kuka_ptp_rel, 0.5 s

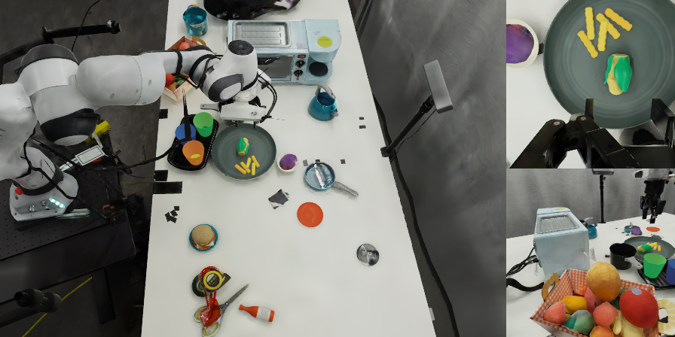R joints -34 39 38 -93 -32 123 -47, 687 -47 178, 1 -5 -100, -88 47 -3, 59. Camera 447 -711 1207, 17 42 -89, 93 -36 1

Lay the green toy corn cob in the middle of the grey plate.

PTP_REL {A1 0.20, A2 -0.57, A3 -0.35, A4 -0.09, A5 0.73, A6 0.05, A7 -0.21}
GRIP(59.1)
